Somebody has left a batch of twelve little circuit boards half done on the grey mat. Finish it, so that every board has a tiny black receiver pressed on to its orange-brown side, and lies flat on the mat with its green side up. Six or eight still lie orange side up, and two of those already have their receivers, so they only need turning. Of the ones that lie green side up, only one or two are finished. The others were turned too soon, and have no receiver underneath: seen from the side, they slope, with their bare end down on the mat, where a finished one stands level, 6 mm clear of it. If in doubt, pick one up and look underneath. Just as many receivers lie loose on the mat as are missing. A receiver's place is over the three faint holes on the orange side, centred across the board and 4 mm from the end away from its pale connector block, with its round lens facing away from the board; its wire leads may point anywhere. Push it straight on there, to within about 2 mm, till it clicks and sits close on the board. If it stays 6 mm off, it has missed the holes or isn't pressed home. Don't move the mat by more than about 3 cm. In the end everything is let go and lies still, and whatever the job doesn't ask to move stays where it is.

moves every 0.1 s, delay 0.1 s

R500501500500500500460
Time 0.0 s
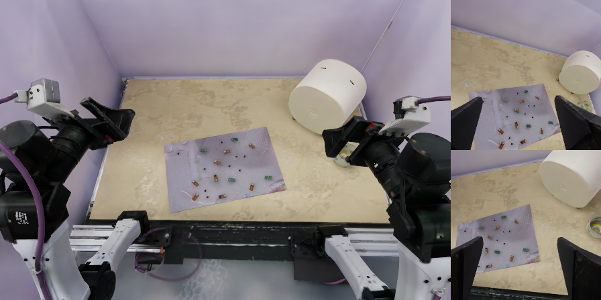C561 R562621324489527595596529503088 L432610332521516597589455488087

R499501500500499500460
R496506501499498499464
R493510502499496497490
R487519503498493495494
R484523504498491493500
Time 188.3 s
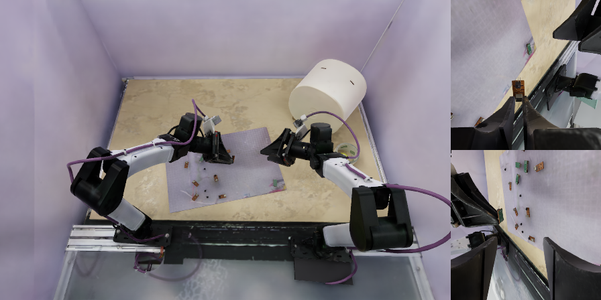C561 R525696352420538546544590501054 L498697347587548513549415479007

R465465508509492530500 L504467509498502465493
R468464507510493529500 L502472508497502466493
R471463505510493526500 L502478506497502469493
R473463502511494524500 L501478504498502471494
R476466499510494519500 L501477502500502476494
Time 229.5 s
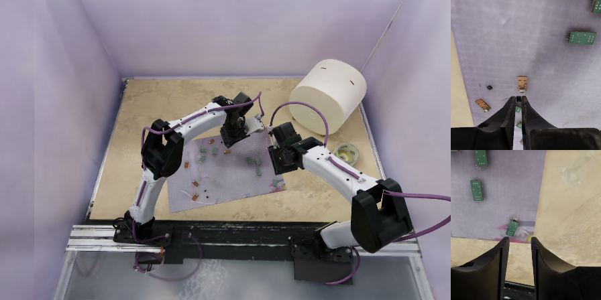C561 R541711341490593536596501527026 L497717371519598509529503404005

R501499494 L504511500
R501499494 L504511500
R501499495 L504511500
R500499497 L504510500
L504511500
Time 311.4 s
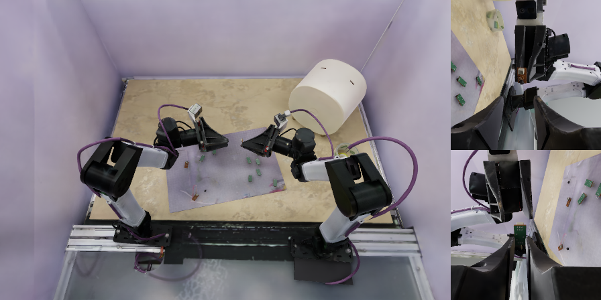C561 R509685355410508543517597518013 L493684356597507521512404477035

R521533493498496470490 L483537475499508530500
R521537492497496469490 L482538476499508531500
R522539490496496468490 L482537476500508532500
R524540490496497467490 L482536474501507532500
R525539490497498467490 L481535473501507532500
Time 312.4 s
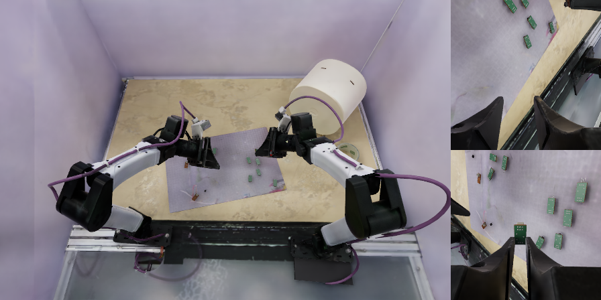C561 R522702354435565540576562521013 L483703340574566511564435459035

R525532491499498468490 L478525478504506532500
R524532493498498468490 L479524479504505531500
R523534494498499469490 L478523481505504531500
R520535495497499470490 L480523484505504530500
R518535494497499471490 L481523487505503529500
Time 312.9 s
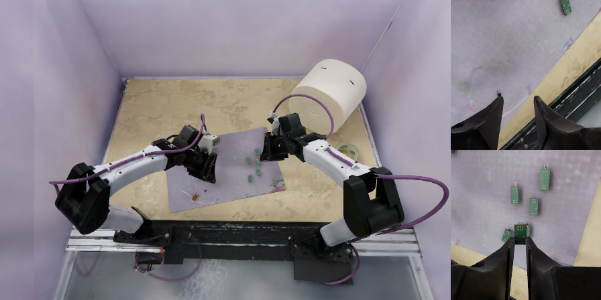C561 R527710353460583540591532525013 L478711331549587512577464447035

R516533494497499474490 L483523492504502527500
R514530495497500476490 L484526494502502526500
R512526496497500480490 L485526496501501524500
R511523497497501483490 L487523497501500521500
R510517497497501488490 L490516498500500516500
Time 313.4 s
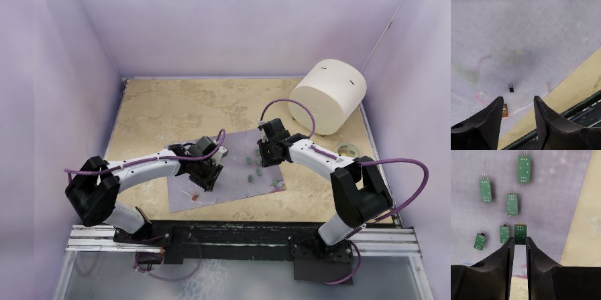C561 R529719352481591538596509527013 L475720328526595515579488441035

R509515496497501491490 L491512498499499513500
R508513495496501493490 L492510499499498511500
R506513495496500494490 L492510498498499510500
R505514495495500494490 L493511496497499510500
R505513495495500495490 L493511496497499509500
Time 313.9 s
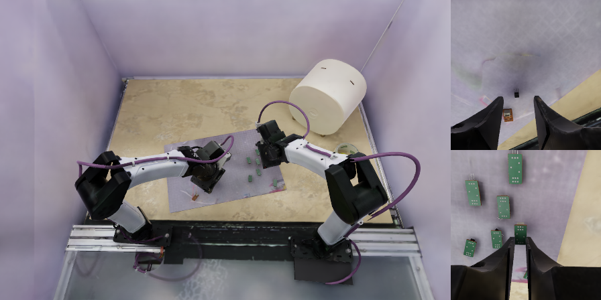C561 R530721352486592538596504526013 L474723329518597517579496439035

R505511495496500496490 L494509496497498508500
R505510495496500496490 L494508496497498507500
R505510495496500497490 L495506497497498506500
R504509495496500497490 L496505497497498505500
R504509495496500497490 L496504497497498504500
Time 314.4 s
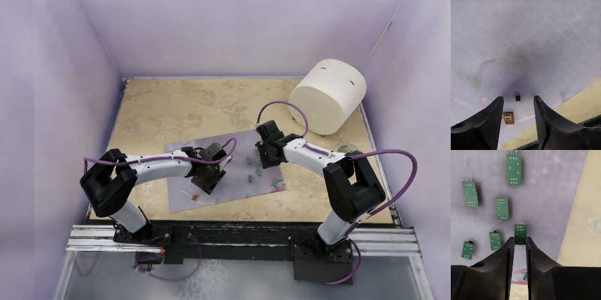C561 R530722352487592537597503526013 L474725329515598516579498439035

R504508495497500497490 L497503498497498504500
R503505496498500498490 L497503498497498504500
R502502498 L497503498497498504500
R501501498 L496503497498498504483
L495502496498498503483
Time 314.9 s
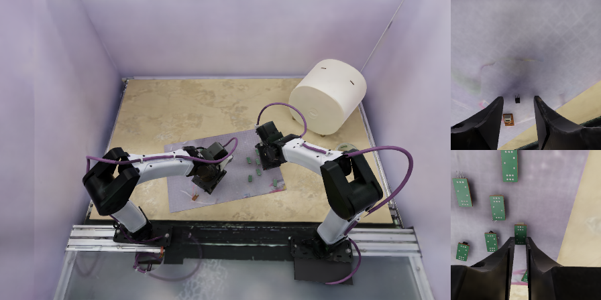C561 R531724351489593535597502526013 L474725329513598515579499439031

L496501497499498502488
L498501498
hold
hold
hold
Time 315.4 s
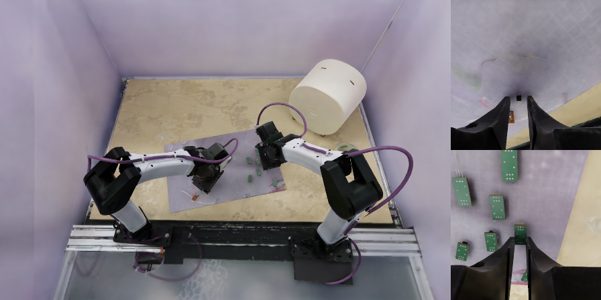C561 R531724351489593535597501526013 L473726328511598515580500441019

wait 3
R500501499500500500514 L500500500500501500495
R500501499500500500514 L500500500500501500495
R500501499500500500513 L500500500500500500495
L500500500500500500495
L500500500500500500495
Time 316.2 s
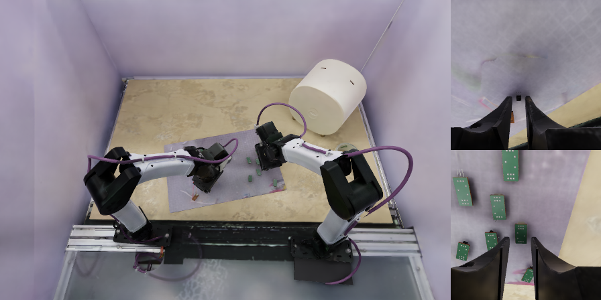C561 R531724351489593535597501526026 L473726328511598515581500441013

L500500500500501500495
L500500500500500500495
L500500500500500500495
L500500500500500500495
L500500500500500500495
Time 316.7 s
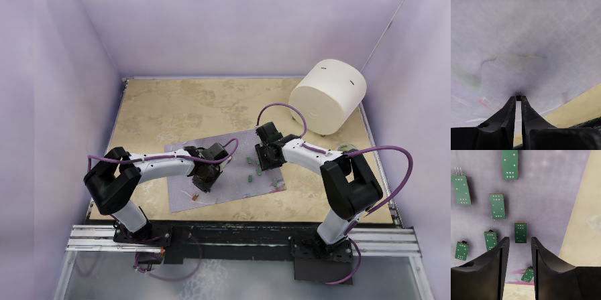C561 R531724350489593534597501526026 L473726328511598515580500441005

hold
L500500500500500500508
R500499501
R500498501 L500499500
R500495501 L500496500
R500491501 L500492500
R500484501 L498486498
R500476501 L497479498
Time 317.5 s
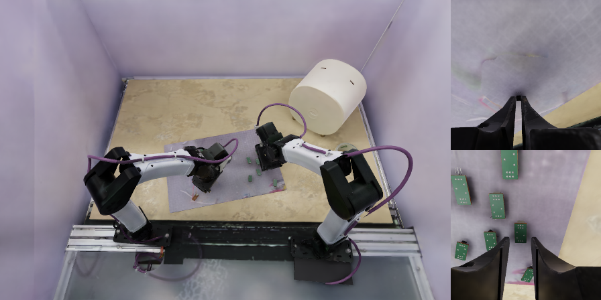C561 R531724350490594534597501526026 L473725328510598514580500441005

R499468502 L492475494
R498459505 L488470492502500497500
R497459506503500502500 L484473488503500496500
R498463504 L480480486503500496500
R500473502 L481491486
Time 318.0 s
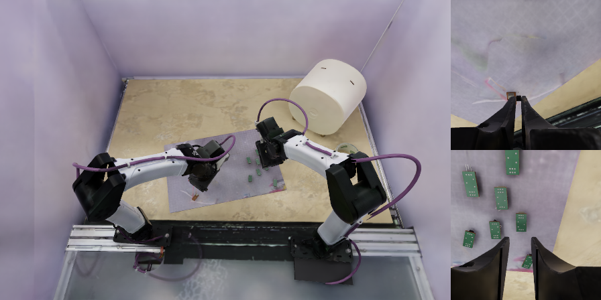C561 R531716351490593534597501526026 L470716326514597517580499441005

R501480500 L480502486
R500482501 L483506488
R499482502 L483508489500499500500
R498481504 L489503493
R498481505503500502500 L494502497502500497500
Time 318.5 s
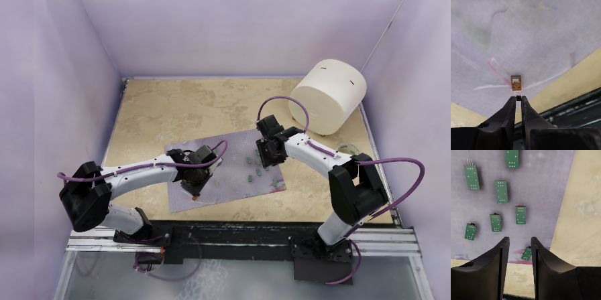C561 R532715349491594532597501526026 L464718321512598515580500441005

R498482506503500502500 L497504500502500497500
R497482506503500502500 L496507499502500497500
R497482506503500502500 L497508499
R497484505503500502500 L499506500502500497500
R499490502 L501504502502500497500
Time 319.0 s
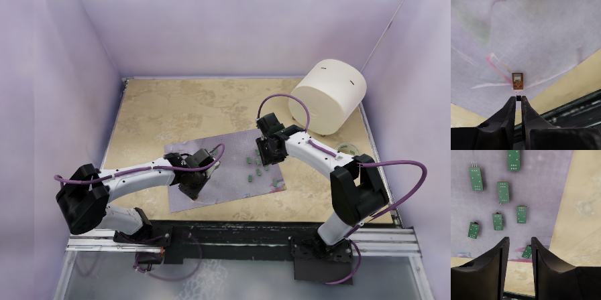C561 R531711351490593534597501526026 L463721320512598516580499441005

R500498499 L501502502502500497500
R501502498
R500503499
R500503500 L498501500
R499502500 L498501500
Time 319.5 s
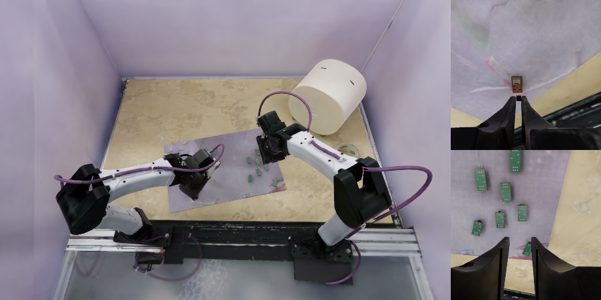C561 R531710351489593535597501526026 L463721321513598517580499441005

R499503500
R499502500
R500503501 L501499502
R500502501
R499502501
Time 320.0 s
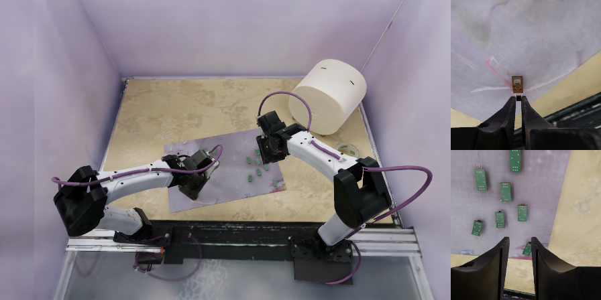C561 R531710351489593535597501526026 L463721321515597518580499441005

R499502500
R499502500
R499502501
R499502501
R499502501
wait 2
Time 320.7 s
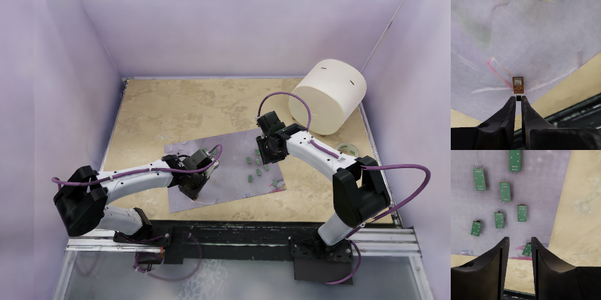C561 R531711351490594534597501526026 L463721321515597518580499441005

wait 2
L499501499500500501490
hold
L499502499499500501496
L499503498498500502496
L498506497497500503496
L497508497497500504496
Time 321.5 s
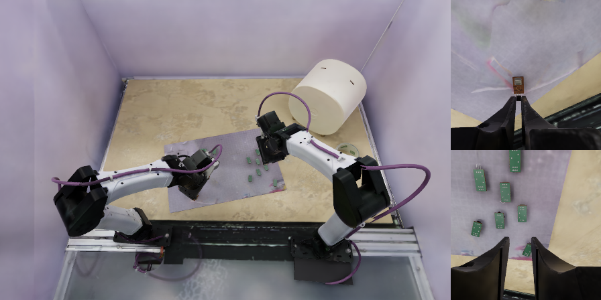C561 R531711351490593534597501526026 L463722321514597517580499441005

L497509496496500504496
L497508496496500504496
L497508496497500504496
L497507497497500504496
L497507497497500503496
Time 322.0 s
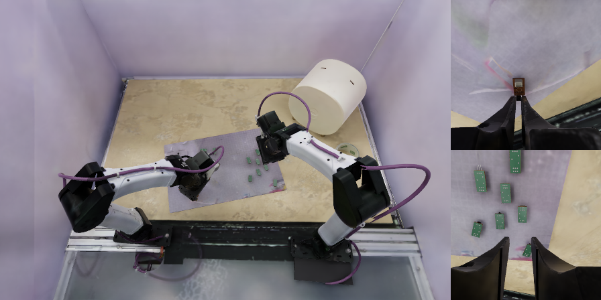C561 R531711351489593534597501526026 L462724320511598515580500440005

L497507496497500503496
L495507495497500504496
L494507495497500504496
L494507494497500504496
L494507494497500504496
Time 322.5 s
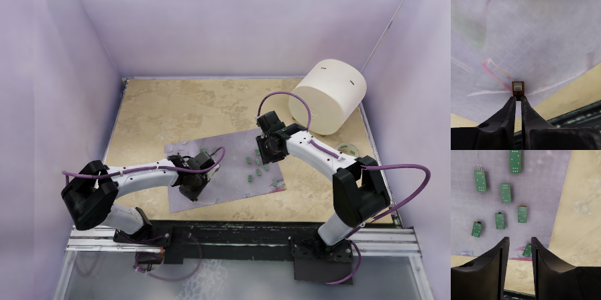C561 R531711351489593534597501526026 L462725320510599513580500440005

L493507494497500504496
L493507494497500504496
L493507494497500504496
L493507494497500504496
L493507494497500504496
L493507494497500504496
L493507494497500504496
L493507494497500504496
L493507494497500504496
L493507494497500504496
L494505495498500503514
L496503496498500502506
L499496499501500499500
L505488504504500495500
L506486505505500494500
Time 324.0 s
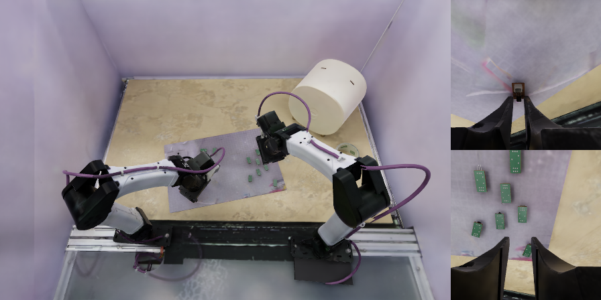C561 R531711351489593534597501526026 L461726319510599513580500440011

L507485506505500494500
L506488505504500495500
L504492504503500497500
L503494503502500498500
L504494503502500498500
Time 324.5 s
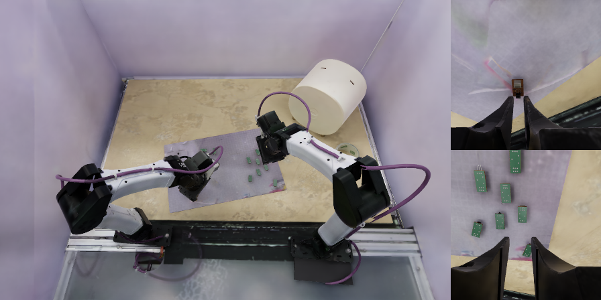C561 R531711351489593534597501526026 L462723320513598516580499440010

L504494504503500497515
L505494506503500497515
L507495509505500497512
L509497512505500497500
L508498512505499497500
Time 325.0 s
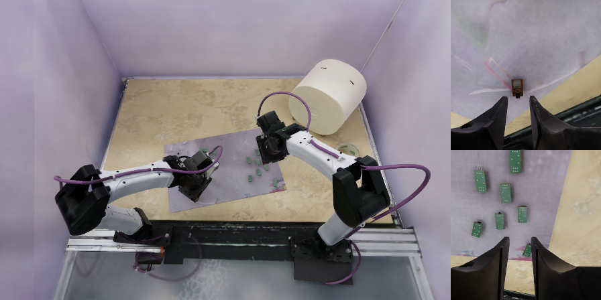C561 R531711351489593534597501526026 L463723321515597517580498440025

L508500511505499498500
L506502511504499499500
L504505508503499501500
L502507505501500502500
L500509503500500503500
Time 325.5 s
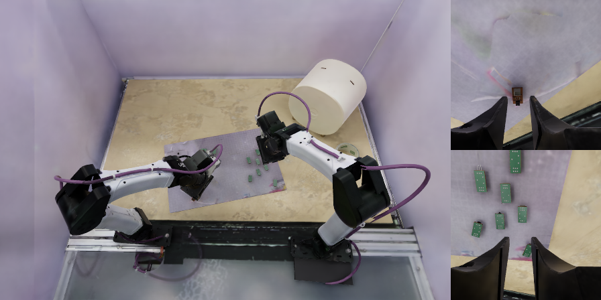C561 R531711351489593534597501526026 L465723323516596521581499441025

L499508502499500503500
L500506502
L500505502
L500503502
L500503502
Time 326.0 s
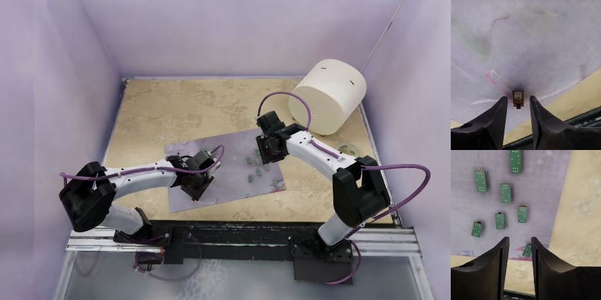C561 R531711351489593534597501526026 L464724323515597520581500441025

L500503503
L501503503
L500502502
L500501502
hold
hold
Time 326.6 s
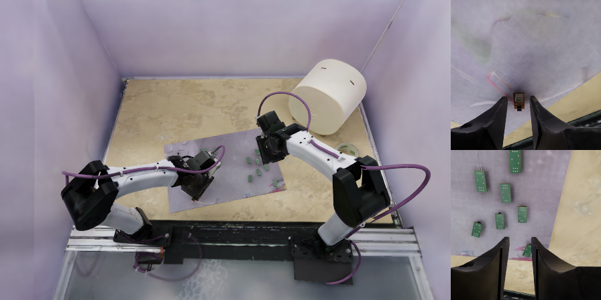C561 R531711351489593534597501526026 L464725323514597520580501441025

hold
hold
R501500499500500500529 L501499501500500500474
R500500499500500500529 L501499501500500500474
R500500499500500500520 L501499500500500500484
L501499500500500500494
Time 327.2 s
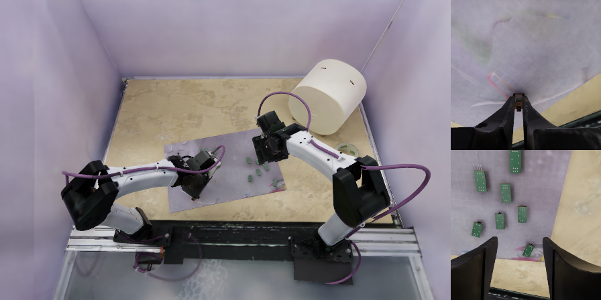C561 R531711351489593534597501526054 L464725323514597520580501441007

L501499501500500500494
L501499500500500500494
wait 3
R500499500500500502500
R499497500500500504500 L501498500
R497495500500500508500 L500495500
R495492500500501511500 L500492500
R495489500500502515500 L501486501499499498494
R494487499500502519500 L501482501499499497494
